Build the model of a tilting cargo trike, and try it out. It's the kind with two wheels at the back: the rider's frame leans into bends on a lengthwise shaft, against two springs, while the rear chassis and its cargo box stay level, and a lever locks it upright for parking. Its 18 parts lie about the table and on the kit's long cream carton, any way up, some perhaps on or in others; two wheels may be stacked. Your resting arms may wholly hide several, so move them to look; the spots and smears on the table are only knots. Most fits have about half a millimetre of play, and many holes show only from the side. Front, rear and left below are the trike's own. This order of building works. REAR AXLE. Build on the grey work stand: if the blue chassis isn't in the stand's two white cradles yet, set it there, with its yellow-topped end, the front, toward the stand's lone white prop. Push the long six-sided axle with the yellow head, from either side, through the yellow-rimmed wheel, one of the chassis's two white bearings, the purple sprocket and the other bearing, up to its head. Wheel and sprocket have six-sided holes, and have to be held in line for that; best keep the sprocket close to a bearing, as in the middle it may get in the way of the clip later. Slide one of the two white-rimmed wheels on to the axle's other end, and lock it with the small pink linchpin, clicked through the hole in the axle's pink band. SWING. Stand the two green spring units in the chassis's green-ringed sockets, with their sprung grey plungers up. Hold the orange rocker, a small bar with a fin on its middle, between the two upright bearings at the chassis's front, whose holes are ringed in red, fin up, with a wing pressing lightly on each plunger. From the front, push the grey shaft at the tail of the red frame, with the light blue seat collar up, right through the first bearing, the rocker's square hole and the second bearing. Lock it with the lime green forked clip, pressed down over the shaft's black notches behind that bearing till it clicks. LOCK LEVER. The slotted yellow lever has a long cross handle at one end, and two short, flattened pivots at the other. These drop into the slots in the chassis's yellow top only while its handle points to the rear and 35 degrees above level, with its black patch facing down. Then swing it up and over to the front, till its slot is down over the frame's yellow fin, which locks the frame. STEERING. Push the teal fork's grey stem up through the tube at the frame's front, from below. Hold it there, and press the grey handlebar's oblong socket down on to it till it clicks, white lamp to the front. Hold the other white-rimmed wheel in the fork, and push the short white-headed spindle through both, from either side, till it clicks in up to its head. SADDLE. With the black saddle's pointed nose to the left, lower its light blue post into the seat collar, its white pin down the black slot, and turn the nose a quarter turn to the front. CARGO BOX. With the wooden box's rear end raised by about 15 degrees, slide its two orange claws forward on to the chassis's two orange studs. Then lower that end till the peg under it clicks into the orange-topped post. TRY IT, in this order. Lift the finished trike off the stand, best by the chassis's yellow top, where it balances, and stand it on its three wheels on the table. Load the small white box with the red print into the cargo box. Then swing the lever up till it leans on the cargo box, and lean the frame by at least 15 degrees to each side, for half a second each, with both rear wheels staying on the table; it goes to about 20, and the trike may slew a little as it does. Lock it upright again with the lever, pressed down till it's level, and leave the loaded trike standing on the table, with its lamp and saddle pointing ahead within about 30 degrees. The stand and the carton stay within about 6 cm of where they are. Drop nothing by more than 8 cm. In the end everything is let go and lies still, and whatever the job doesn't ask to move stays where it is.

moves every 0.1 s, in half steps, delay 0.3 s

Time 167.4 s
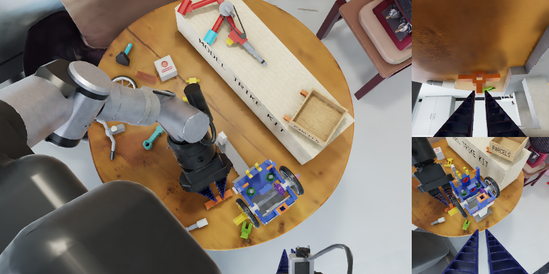C581 R538772234494572570600502507013e547669142 L504817261529582450587499549018e443708294

L502504499
L502502499498500501482
L501500502498500501483
L500500503500498500491
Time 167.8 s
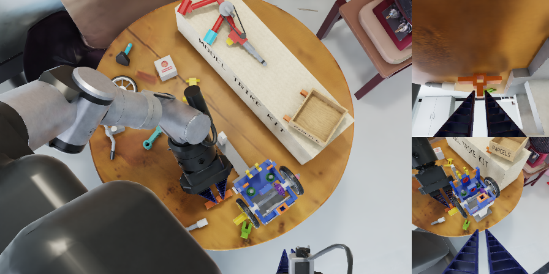C581 R538772234494572570600502507013e547669142 L504818260528582450587500549018e444709292

L500500500500498500491
L497502500500500500491
hold
hold
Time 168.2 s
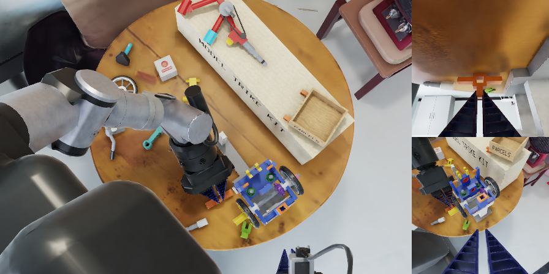C581 R538772234494572570600502507013e547669142 L504818260528582450587500549010e445709291

hold
hold
L500480500
L500460500
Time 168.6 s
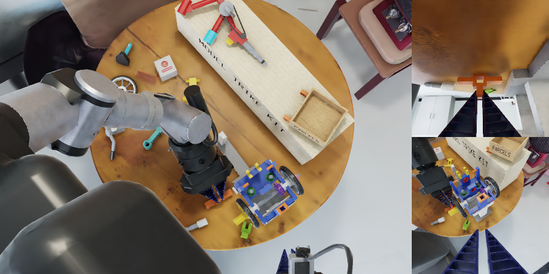C581 R538772234494572570600502507013e547669142 L504818260528582450587500549010e444708293

L476458498499506498491
L465468494499508498491
L459480499
L474486495
L478498497499504498491
